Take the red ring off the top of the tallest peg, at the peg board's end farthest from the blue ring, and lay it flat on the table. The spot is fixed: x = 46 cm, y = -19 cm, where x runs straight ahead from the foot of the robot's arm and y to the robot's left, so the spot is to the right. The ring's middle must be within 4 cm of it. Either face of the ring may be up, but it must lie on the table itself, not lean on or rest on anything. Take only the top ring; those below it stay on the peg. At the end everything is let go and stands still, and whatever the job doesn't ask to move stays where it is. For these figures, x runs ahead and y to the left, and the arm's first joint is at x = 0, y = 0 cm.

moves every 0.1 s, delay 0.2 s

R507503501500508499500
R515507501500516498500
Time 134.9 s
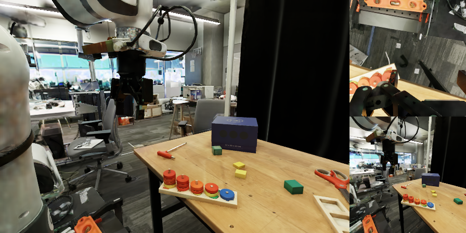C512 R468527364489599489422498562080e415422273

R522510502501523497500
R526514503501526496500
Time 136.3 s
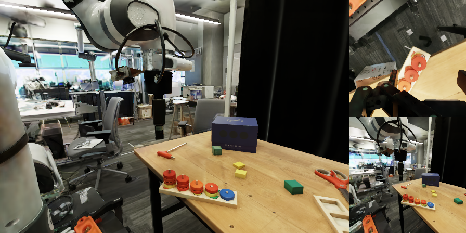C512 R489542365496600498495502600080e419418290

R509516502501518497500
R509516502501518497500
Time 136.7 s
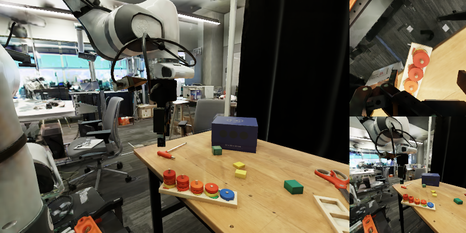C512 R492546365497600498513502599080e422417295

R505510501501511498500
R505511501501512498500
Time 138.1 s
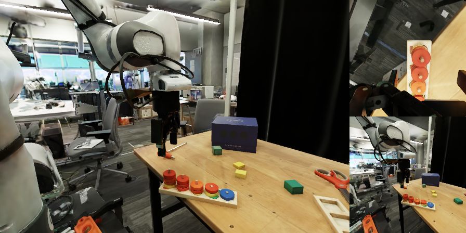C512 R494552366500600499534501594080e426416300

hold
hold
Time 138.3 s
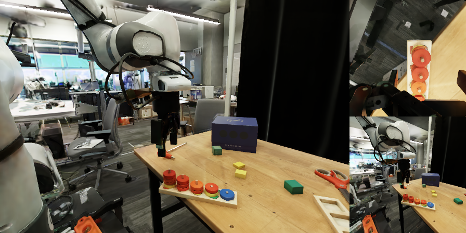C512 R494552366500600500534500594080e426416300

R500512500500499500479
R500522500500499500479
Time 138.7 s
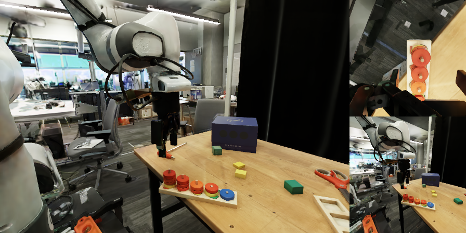C512 R495554366501600500534500594068e427416301

R500523500
R501520501
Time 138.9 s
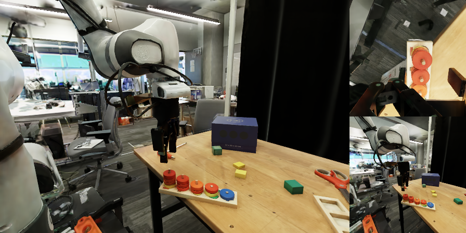C512 R494558365501600500534499594059e430415303

R501518501
R501517500
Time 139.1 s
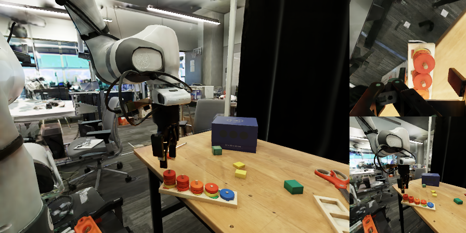C512 R494561365500600501534499594060e433415305

R501515500
R501513499
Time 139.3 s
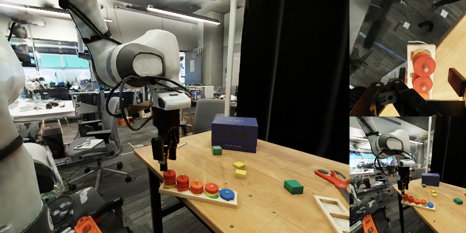C512 R494563365500600501534499594060e436415307

R501512499
R501512499
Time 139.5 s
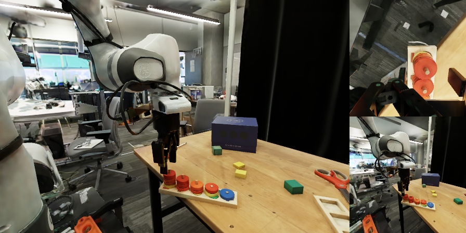C512 R494565365500600501534499594060e438415308

R501510500
R501507500
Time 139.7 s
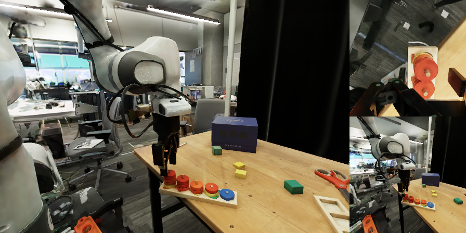C512 R494566365500600501534499594060e439415309

R501505500
R501503500
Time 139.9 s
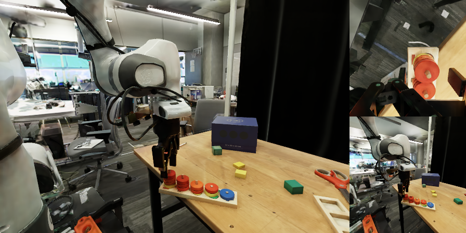C512 R494567365500600501534499594060e441416310

R502501500
hold
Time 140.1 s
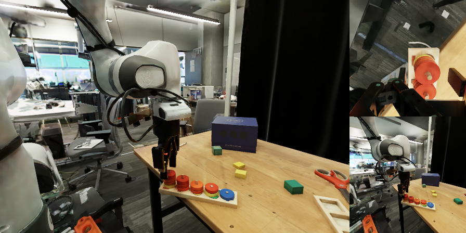C512 R494568365500600501534499594060e441416310

hold
hold
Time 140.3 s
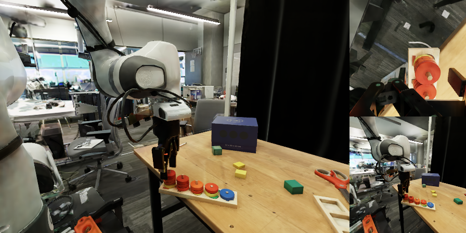C512 R494568365500600501533499594060e441416310

hold
hold
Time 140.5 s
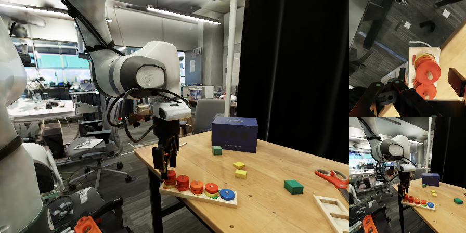C512 R494568365500600500533500594060e441416310

hold
hold
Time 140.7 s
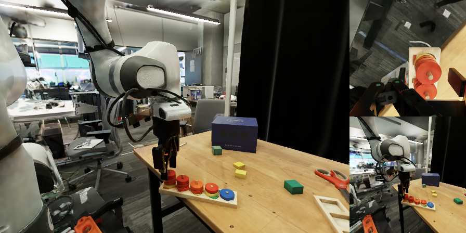C512 R494568365500600500533500594060e442416310

hold
hold
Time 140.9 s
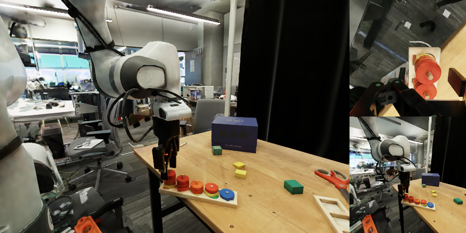C512 R494568365500600500533500594060e442416310

hold
hold
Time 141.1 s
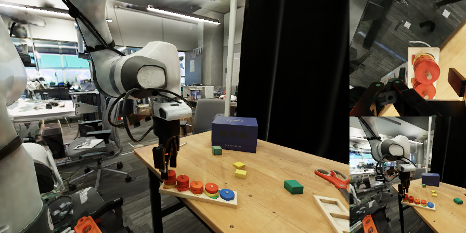C512 R494568365500600500533500594060e442416310

hold
R500500499499500500460
R500500499499500500460
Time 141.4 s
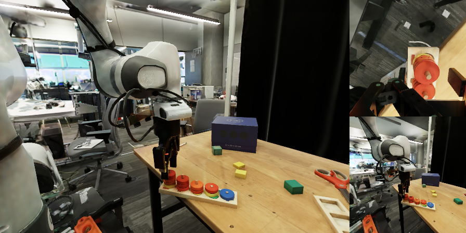C512 R494568366500600500533500594060e442416310

R499500499499500500460
R499500500500500500460
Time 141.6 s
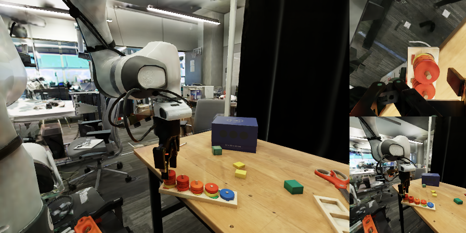C512 R495568365500600500533500594047e442416310

R499500500500500500462
R499500500500500500464
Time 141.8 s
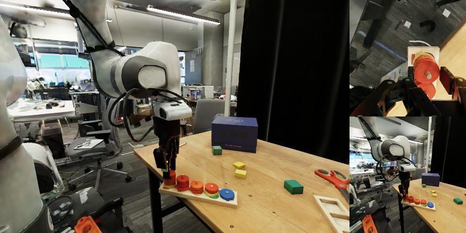C512 R495568365500600500533500594036e442416310

R499500500500500500464
R499500500500500500464
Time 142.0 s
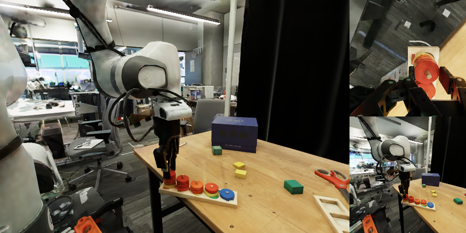C512 R495568365500600500533500594036e442416310

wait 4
R499497500
R499493500
R499489500
R499485500
R499481500
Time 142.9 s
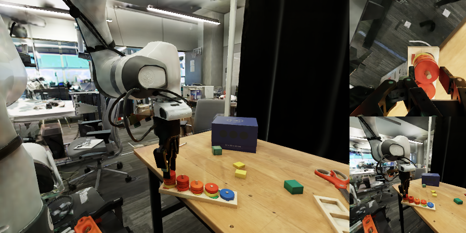C512 R495568365500600500533500594036e442416310

R499478500
R498472499
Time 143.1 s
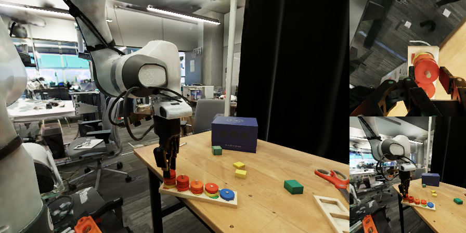C512 R495567365500600500534500594036e440416309

R498468499
R498473499
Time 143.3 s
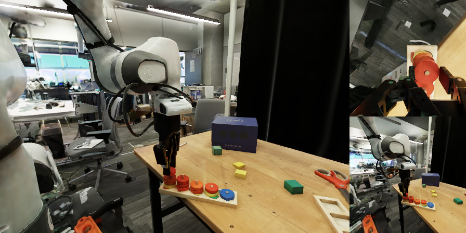C512 R495564366500600499534501594036e438415308

R498480499
R498488499
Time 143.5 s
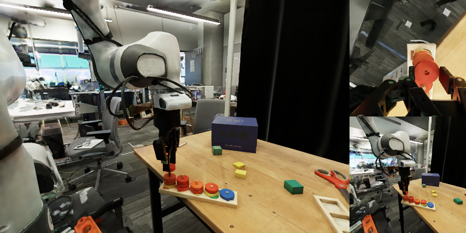C512 R495561366500600499534501594036e434415306

R497493498
R498496498
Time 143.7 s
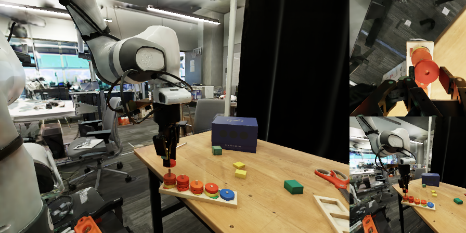C512 R495559366501600499534500594036e432415304

R498498498
R499499498
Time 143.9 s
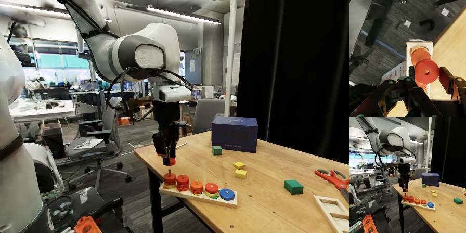C512 R495558366500600500533500594036e431415304

R499501498
R499501498
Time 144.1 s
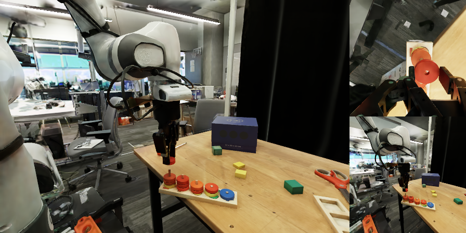C512 R495557366500600500533500594036e431415303

hold
hold
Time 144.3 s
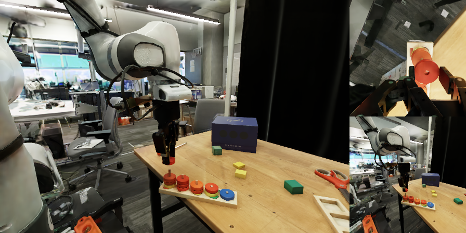C512 R494557365500600500533500594036e430415303

hold
hold
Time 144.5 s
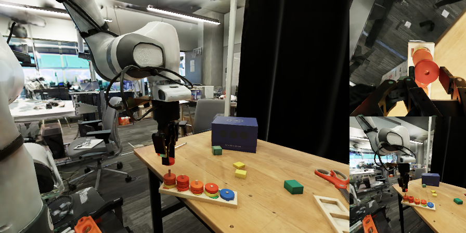C512 R494558365500600500533500594036e430415303

hold
R514498495
R528496489
R540494484
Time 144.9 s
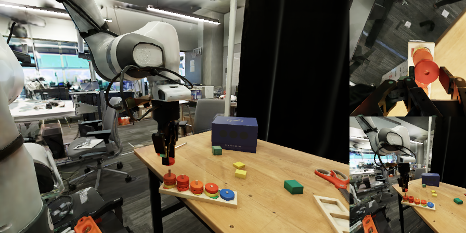C512 R494557365500600500533500594036e430415303

R549494481
R553496481
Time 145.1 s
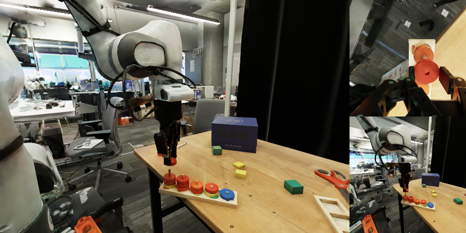C512 R498557363500600501533499594036e431415303

R552499481
R552504482498499502490
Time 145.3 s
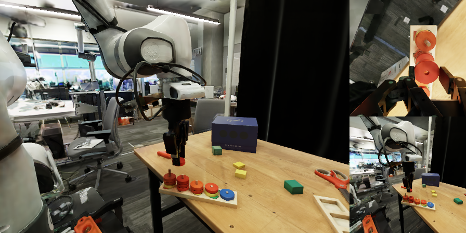C512 R505555359502600502534498594036e432415302

R552507483498499503490
R552509483498499503490
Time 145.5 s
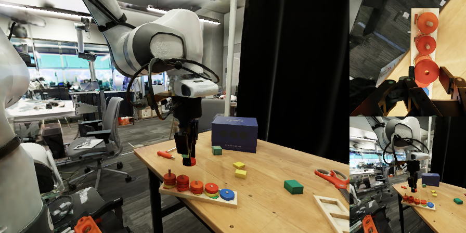C512 R512554356502600502534497594036e435415303

R553512483498499503490
R553514482497499502490
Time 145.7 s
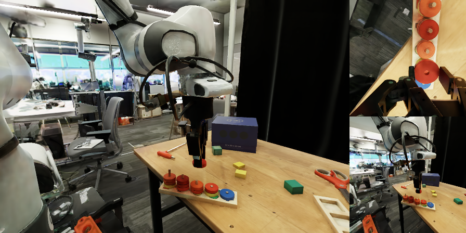C512 R518554353502600502534497594036e439415304

R553516482497499502490
R553519483498499502490
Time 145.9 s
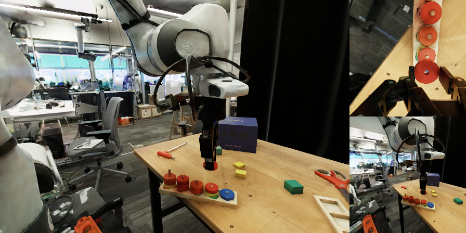C512 R525555351502600502534498594036e444415305

R554522483
R554524483
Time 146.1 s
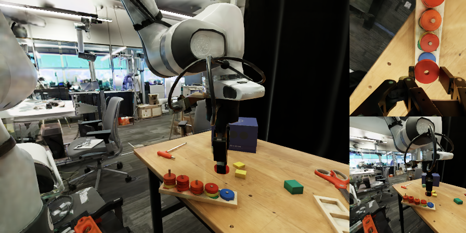C512 R531556348501600501534499594036e449416306

R553529483
R552534484
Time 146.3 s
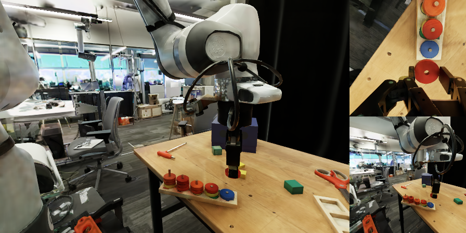C512 R537558345501600501534499594036e455417307

R549536486
R539532490
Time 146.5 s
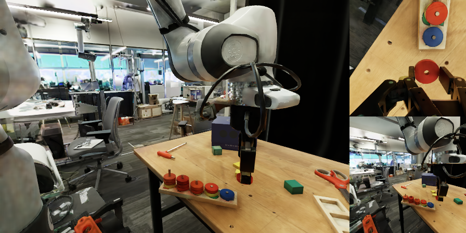C512 R543560342500600501534499594036e461418307

R531533494
R525532496
